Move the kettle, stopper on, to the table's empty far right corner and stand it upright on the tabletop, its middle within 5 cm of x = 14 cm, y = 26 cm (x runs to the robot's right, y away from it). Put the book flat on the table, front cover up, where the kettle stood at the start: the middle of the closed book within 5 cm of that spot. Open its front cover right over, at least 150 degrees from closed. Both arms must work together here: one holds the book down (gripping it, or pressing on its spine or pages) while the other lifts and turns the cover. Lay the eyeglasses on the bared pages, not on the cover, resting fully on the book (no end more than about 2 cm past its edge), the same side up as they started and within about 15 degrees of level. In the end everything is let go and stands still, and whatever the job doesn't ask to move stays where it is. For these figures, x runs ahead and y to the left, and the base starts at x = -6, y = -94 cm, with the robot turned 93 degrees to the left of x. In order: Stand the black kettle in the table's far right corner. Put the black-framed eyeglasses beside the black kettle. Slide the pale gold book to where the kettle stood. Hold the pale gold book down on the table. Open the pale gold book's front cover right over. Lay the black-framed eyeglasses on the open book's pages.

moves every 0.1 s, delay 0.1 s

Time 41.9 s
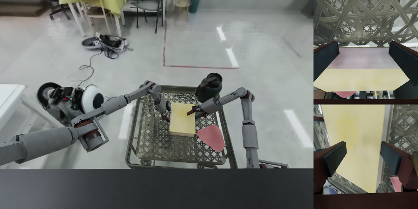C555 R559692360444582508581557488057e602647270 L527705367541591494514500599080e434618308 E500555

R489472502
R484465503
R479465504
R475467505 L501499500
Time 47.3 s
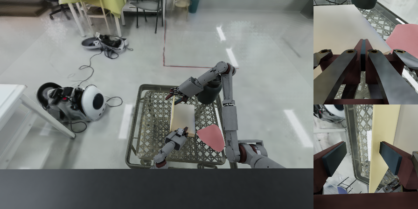C555 R523660366443582508581557489057e582638286 L550693339553553566582487444000e434653236 E500555

R489500502 L499502499
R477502503 L499502499
R467505504 L500502499e504498495
R463510504 L500502499e504498495
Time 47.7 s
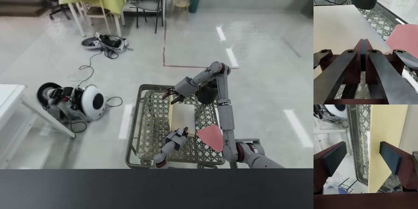C555 R516661367443582508581557488057e579637287 L550693339554553566582487444000e434653236 E500555

R463514504e490496502 L499502499
R466519503e493498501 L500502499
R469524503 L500502499
R472528502 L499502499
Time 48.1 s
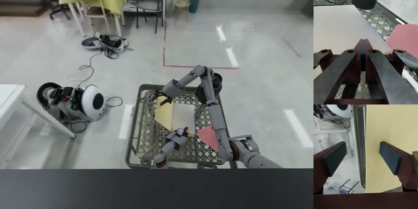C555 R501668370443582508581558488057e574636287 L550693339554553566582487444000e435653235 E500555

R476531502 L499502499
R483527501e501500500 L500502499
R489521499e505501501 L500502499
R495516500 L499502499
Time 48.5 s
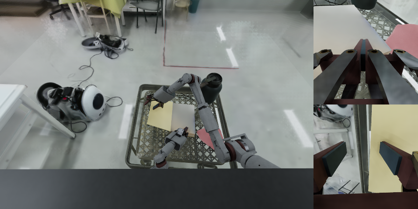C555 R491680370443582508581558489057e571636286 L550693339554553566582487444000e435653235 E500555

R496511500 L499502499
R498505500 L500502499
L500502499
L499502499
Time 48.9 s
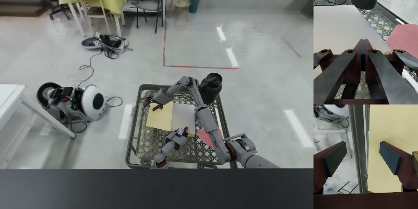C555 R491684371443582508581557488057e571636286 L550693339554553566582487444000e435653234 E500555

L499502499
L500502499
L500502499
L499502499
L499502499
L500502499
L499502499
L499502499
hold
L499502499
R502494500 L499496496
R505487499 L499489493
R511481501501498499500 L493483489498501499540
R516477504502496498500 L488478487496501497540
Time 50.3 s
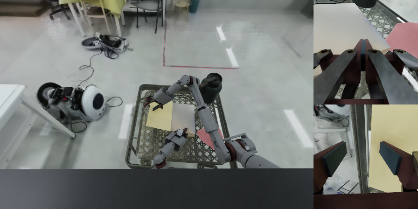C555 R492681370444582507582557489057e572635287 L548691336553554565582486445005e433653233 E500555

R521486510504490496500e518489522 L475480488492501494540e476504491
R524496514506485494500e520484528 L464483487489501491540e465505491
R531501520507481491500 L461485489488501490536
R532502523508477490500 L463486489488502491522
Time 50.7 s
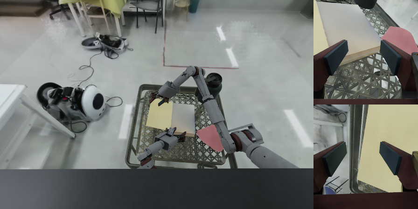C555 R501676374448586503585551509057e578631296 L537683330560557556579470446063e422655230 E500555

R534502524509477490500 L473489494493501495508e479500493
R534503523509477490500 L484493497496500497500e495499487
R534503523508477490500 L494497496497500498500
R534502523508478490500 L498499499
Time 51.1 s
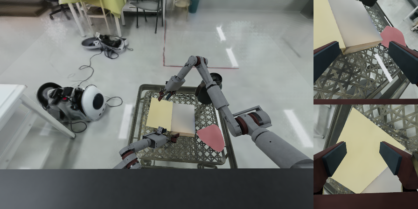C555 R516678384462592498581534548057e583620308 L527680327565558549575458449078e412656229 E500555

R533502523509477490500
R533503523509477490500 Le508499490
R534503523508477490500 Le510499489
R534503523508477490500e499486509
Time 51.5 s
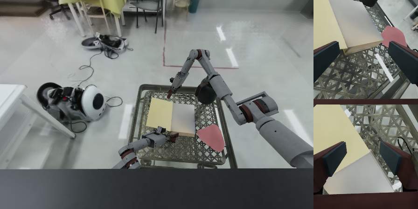C555 R530680393476597499561515578057e586612315 L527680327565558549575459449078e413655228 E500555

R533503523509478490500e500491505
R531503521508478491500
R529503519507479491500
R527501518507482492500 Le507499492
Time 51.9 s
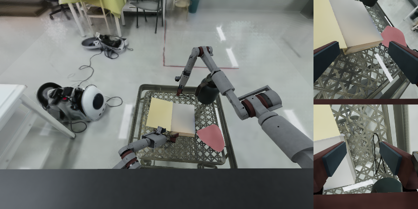C555 R544682403490599506529497596057e587608318 L527680327565558549575459449078e414655227 E500555

R518501512505488494500 Le507499492
R511501507503493497500
R505500503501497499500
R502500501e496501499
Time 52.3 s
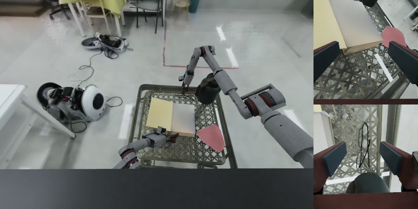C555 R551682408496599512513489599057e590607318 L527680327565558549575459449078e415655226 E500555

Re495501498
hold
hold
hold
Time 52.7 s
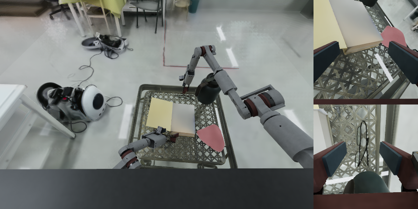C555 R552682408496599512513488598057e589607318 L527680327565558549575459449078e416655225 E500555

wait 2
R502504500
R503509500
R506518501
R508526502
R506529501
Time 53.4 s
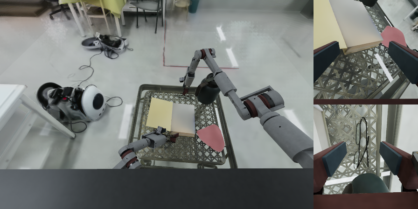C555 R553688409496599513513488598057e589608318 L527680327565558549575459449078e416655225 E500555

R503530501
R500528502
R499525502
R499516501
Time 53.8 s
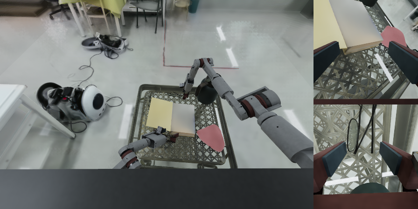C555 R555701410496599512513489598057e586608318 L527680327565558549575459449078e416655225 E500555

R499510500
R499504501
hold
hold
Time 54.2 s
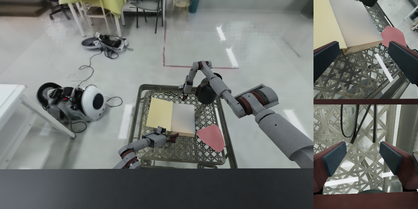C555 R555705410496599512513489598057e583606319 L527680327565558549575459449078e416655225 E500555

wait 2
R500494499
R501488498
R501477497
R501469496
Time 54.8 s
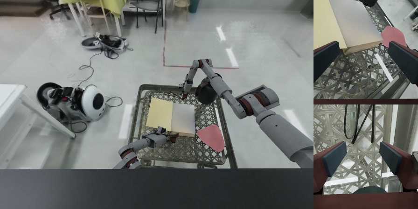C555 R554700409496599512513489599057e585607318 L527680327565558549575459449078e416655225 E500555

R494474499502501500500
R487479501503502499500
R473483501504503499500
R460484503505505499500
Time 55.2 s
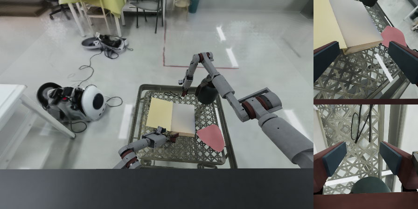C555 R550690409497599515516486598057e586610317 L527680327565558549575459449078e416655225 E500555

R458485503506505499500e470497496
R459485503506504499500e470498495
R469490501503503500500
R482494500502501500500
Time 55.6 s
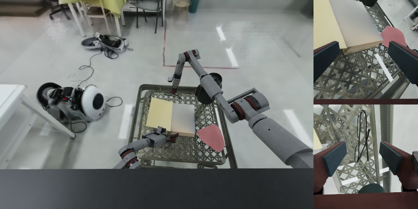C555 R534684410500597523522478595057e576609315 L527680327565558549575459449078e416655225 E500555

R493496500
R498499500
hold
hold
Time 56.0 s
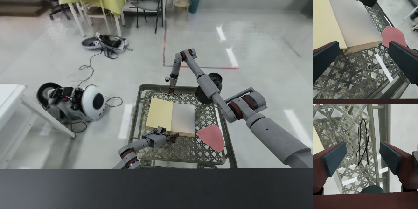C555 R531683411500597524523476594057e574608315 L527680327565558549575459449078e416655225 E500555

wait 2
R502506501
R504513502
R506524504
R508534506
